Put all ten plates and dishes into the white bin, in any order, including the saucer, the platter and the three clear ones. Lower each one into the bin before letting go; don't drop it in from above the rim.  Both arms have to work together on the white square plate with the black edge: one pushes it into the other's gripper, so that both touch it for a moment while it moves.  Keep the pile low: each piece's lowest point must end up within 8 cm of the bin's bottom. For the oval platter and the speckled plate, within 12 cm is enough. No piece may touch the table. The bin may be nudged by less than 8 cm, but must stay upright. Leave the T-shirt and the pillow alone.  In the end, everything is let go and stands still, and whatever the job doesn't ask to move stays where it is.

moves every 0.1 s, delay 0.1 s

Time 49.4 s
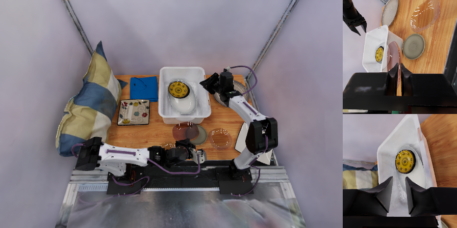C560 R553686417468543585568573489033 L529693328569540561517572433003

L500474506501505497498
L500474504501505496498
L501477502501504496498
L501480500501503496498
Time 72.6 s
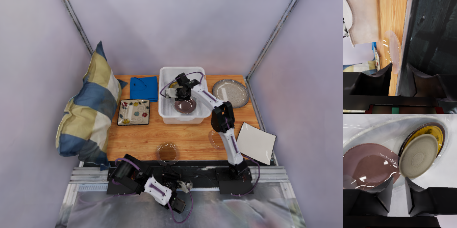C560 R527718419479587544491454588031 L503735304531545584510586450034

R539445511518515508500 L502500518503501499494
R542454508515515506500 L502500512503501500467
R541456507514514506500 L501499509504502501471
R540454505514513505500 L501498506504502501481
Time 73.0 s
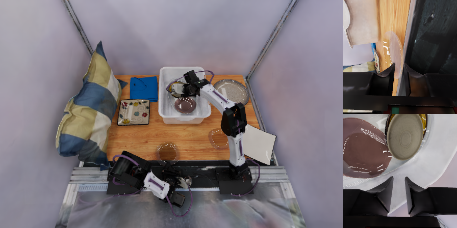C560 R537709419482583553501446584031 L503735307531545584511586450012

R540452503514512505500 L499500506503501501500
R541451503514512505500 L501494507
R542452502514512504500 L502489508503501500500
R541455500513512504500 L506477510502503500498
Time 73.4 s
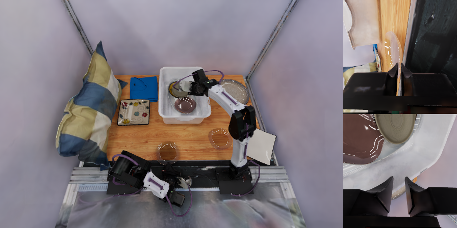C560 R549701417487579560508440580031 L503734308532544584510586451004

R540457499512512503500 L510468511502504500498
R532462500511510503500 L513461513502506501498
R526467501510508503500 L513459514503506503498
R517475502508506503500 L513460515504507505498
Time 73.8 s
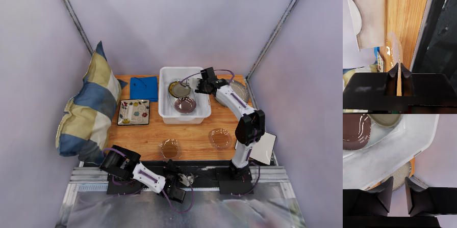C560 R559693416492575566515435575031 L506725310536544582513585449003

R510481504507504503500 L515461515503508505498
R506483505507504503500 L517460515502509505498
R505484505507503503500 L520459516501509503498
R505483506507503503500 L522458516501510502498
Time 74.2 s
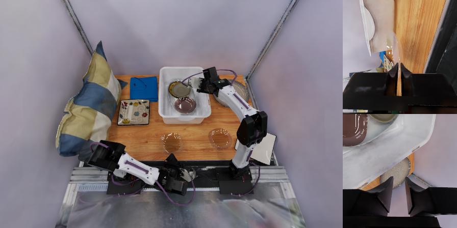C560 R562692415493574567516435574031 L509713316540544580507586449003

R505482506507503503500 L522461515500510502498
R504481506507503503500 L520470511500509502498
R504485504505503503500 L519474510500508501498
R502491503503502502500 L517479509500508501498
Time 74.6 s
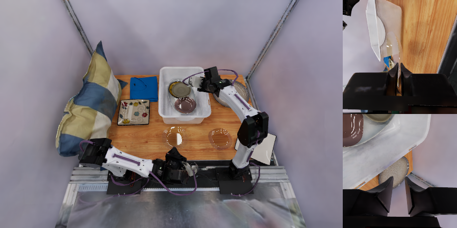C560 R563688416493571570519431570031 L512704321544546577502586448003

R500498502 L516480509500507500498
R499501501 L516479508500506498498
R499502501 L516480505499505497498
R499501501 L516483503499504497498
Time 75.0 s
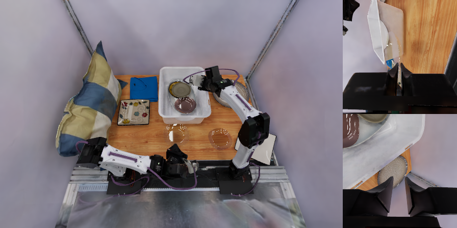C560 R563687416493570571520431569031 L513701323545547576498585448003

L515485503499504497498
L513485504499504496498
L513484506499504496498
L513483506499503495498
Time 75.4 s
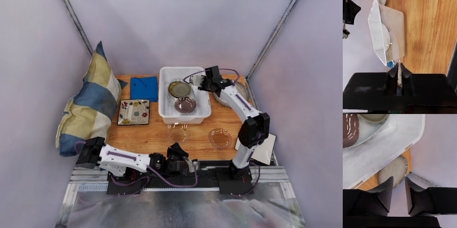C560 R563687416493570571520431569031 L514700324547548574495585447003

L513485504500503495498
R499503500 L513487501500502496498
R500504500 L513488500500502495498
R500505500 L512489500500502495498
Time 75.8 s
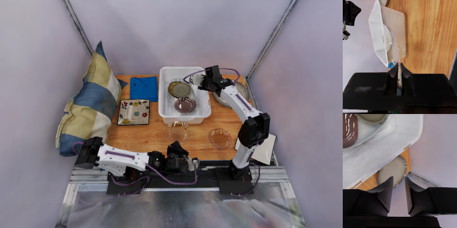C560 R563686417493569572520430569031 L514698326548549573495585447003

R500505500 L512489500500501495498
R500505500 L511489500500501495498
R500505500 L510490500499501495498
R500504499 L508494501499501497498
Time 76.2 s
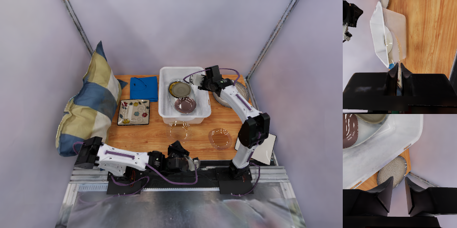C560 R563686417493569572520430569031 L516696326550547573497585447003

R500503499 L504498501
hold
hold
L500502499
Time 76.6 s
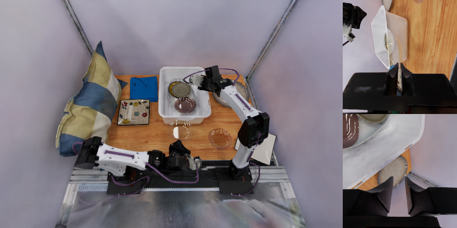C560 R563687417493570571520431569031 L517695326551547572498585447003

hold
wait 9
L501497503
L502493505500501500498
L506484513500504500498
